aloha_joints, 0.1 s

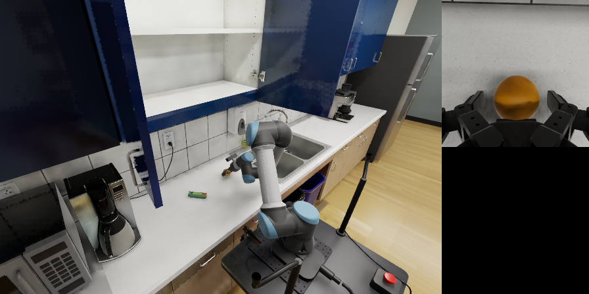R joints -211 -48 115 -192 -69 -27, 671 -137 217, 64 5 -77, 6 -100 -1, 85. Camera -254 724 1158, 66 -57 -50, -65 -76 0
[-3.674, -0.836, 2.013, -3.349, -1.199, -0.476, 1.00]

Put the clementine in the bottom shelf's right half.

[-3.674, -0.836, 2.013, -3.350, -1.200, -0.476, 0.95]
